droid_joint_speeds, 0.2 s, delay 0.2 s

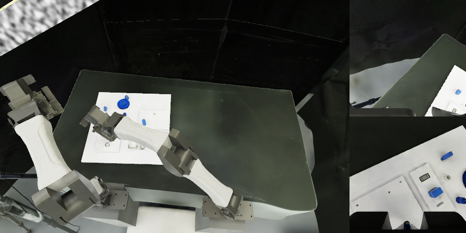R joints 65 142 127 -42 8 -3, 265 258 47, 35 41 -84, 88 -44 15, 10. L joints 41 69 69 -44 0 -1, 240 456 233, 55 48 -68, 66 -75 1, 72. Camera -118 -25 899, 51 2 -86, 7 -100 3

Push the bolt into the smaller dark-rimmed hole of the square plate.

[0.00, 0.00, 0.00, 0.01, 0.00, 0.00, 1.00, 0.00, 0.00, 0.00, 0.00, 0.00, 0.00, 0.00]
